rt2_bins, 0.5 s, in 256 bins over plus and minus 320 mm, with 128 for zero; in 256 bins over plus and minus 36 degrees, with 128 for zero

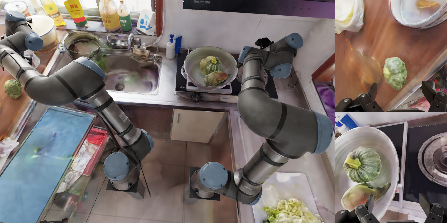R 621 -409 280, 32 34 -88, 12 -94 -32, 87. L 446 875 292, -33 44 -83, 51 -66 -55, 87. Camera -188 -9 1055, 51 2 -86, 8 -100 2

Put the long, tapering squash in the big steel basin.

0 128 128 128 128 128 128 0 122 133 119 121 124 135 1
